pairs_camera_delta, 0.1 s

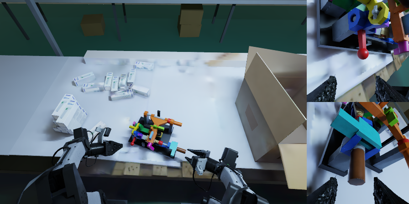R 176 262 784, -77 -23 60, 25 -97 -5, 41. L -178 224 801, 77 4 64, 63 -14 -76, 44. Camera 872, -1 -62 -78

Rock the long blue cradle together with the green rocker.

R: rotation rx=-0.1 ry=+0.0 rz=+0.0 grip=+1 | L: position x=+16 y=+2 z=+4 rotation rx=+2.3 ry=+3.2 rz=-0.7 grip=+1
